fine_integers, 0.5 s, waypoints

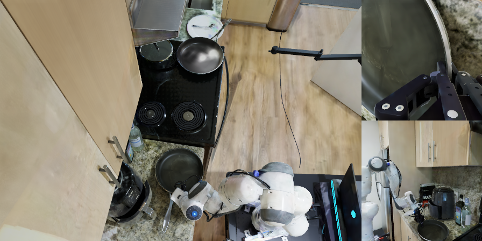R 447 -117 27, 13 -47 -88, -18 86 -48, 8. Camera 448 263 1602, 1 -46 -89, -100 -3 0
44715,-11659,2688,-3192,29468,-7536,848

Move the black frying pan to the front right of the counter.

44574,-12232,1986,-2907,29427,-7591,2810
